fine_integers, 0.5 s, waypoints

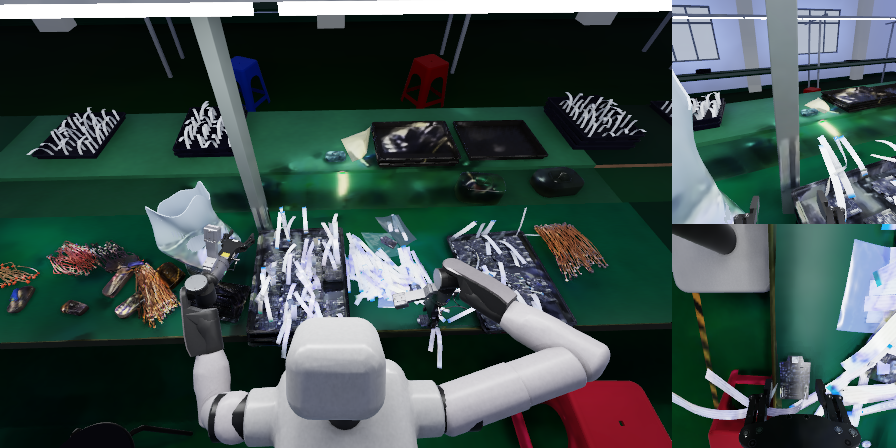R 315 -311 43, -3 0 -100, 100 -1 -3, 53. L 572 330 200, 94 -24 -24, -26 -97 -3, 70. Camera -99 20 1077, 63 -2 -78, -3 -100 0
31520,-31111,4332,-22195,-21964,396,5264,57196,33036,20032,23529,-3376,18417,7040

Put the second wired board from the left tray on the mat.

34875,-12424,12208,-21409,-21487,1658,5376,57196,33036,20032,23529,-3376,18417,7040
